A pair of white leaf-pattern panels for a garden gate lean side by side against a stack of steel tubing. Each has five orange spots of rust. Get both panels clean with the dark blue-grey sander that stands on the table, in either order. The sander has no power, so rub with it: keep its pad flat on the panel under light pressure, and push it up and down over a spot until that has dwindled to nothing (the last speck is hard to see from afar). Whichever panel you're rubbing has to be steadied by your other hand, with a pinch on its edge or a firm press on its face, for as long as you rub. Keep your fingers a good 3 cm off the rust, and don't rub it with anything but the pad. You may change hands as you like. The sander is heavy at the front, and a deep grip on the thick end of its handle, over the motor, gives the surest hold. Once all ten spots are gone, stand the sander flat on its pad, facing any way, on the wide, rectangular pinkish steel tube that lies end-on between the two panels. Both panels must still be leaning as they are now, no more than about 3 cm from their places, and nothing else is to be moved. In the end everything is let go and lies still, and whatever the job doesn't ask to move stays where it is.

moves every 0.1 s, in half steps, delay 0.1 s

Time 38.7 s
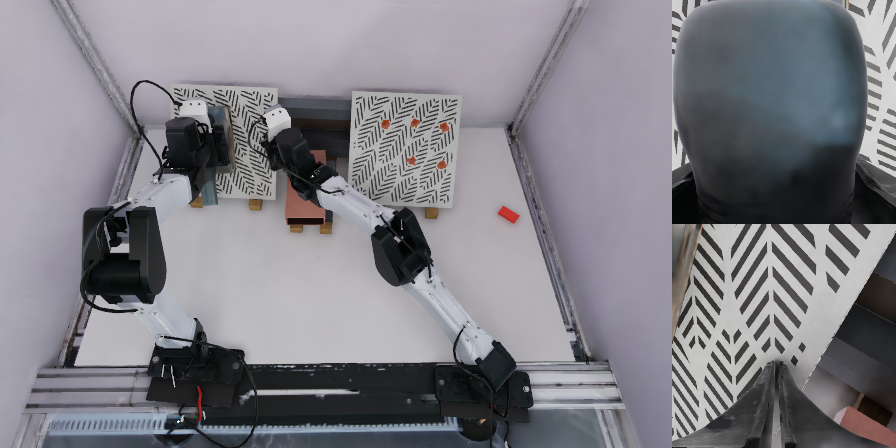C558 R459703435447518583584496555000 L424690423494541591600504505065

R507534496490500493500 L551470514506518497490
R507528496491500494500 L550470515506518497490
R506524497491500494500 L548470514508518497490
R506522497491500494500 L548470514508518497490
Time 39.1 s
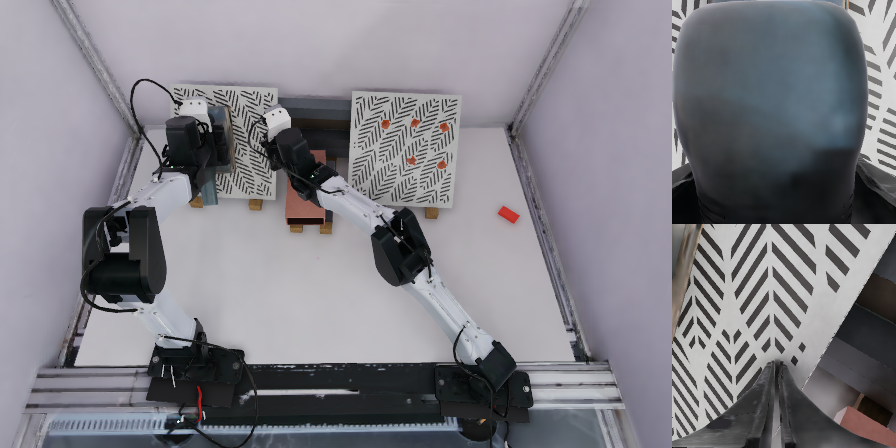C558 R459703435447518583584496555000 L424690423494542590600504505065

R506522497493500496500 L550470512508518497490
R506522497493500496500 L548470514508518497490
R506522497491500494500 L550470512508518497490
R506524497491500494500 L550470512508518497490
R506522497491500494500 L548470514508518497490
R506522497493500496500 L548470514508518497490
R506522497491500494500 L550470512508518497490
R506522497491500494500 L548470514508518497490
R506522497493500496500 L548470514508518497490
R506522497493500496500 L550470512508518497490
R506522497491500494500 L548470514508518497490
R506524497491500494500 L548470514508518497490
R506522497491500494500 L548470514508518497490
R500500500500500500500 L500500500500500500490
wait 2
R501504499
R504532499494500494500 L500476497508506500490
R508560497490502490500 L496452493518512498490
R513572496487502487500 L491428489528518500490
R516584496486502486500 L493406484537524500490
